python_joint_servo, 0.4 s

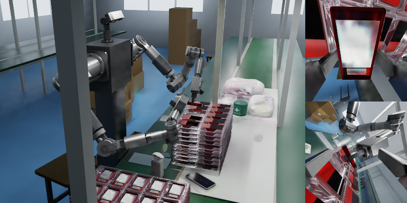R joints 132 -83 -120 -66 113 71 -141, 430 37 354, -9 99 5, 47 0 88, 80. L joints -135 -87 129 -105 -54 119 -73, 466 181 306, -6 -31 -95, 11 -95 30, 59. Camera 857 -1616 978, -32 88 -34, 94 34 0
right.servo_j([2.306, -1.453, -2.090, -1.157, 1.980, 1.237, -2.460])
right.gripper.move(0.080)
left.servo_j([-2.350, -1.524, 2.255, -1.827, -0.946, 2.075, -1.272])
left.gripper.move(0.059)

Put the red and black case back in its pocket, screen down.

right.servo_j([2.297, -1.428, -2.080, -1.175, 1.988, 1.248, -2.451])
left.servo_j([-2.407, -1.560, 2.394, -1.753, -0.866, 2.111, -1.261])
left.gripper.move(0.018)
